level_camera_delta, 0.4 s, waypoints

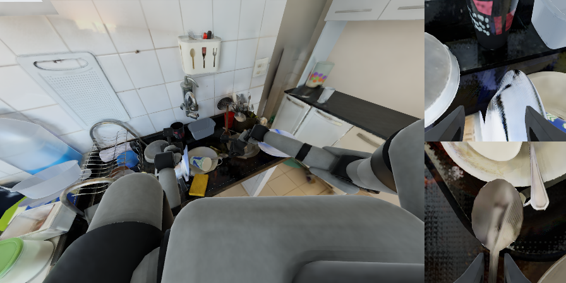R 86 554 425, -45 89 -2, 15 10 98, 15. L -219 482 440, -13 57 81, 99 -1 16, 45. Base. Camera 609, -3 72 70, 100 4 0

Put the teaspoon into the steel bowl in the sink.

R440498530493520494485 L500500500500500500501 B500500500
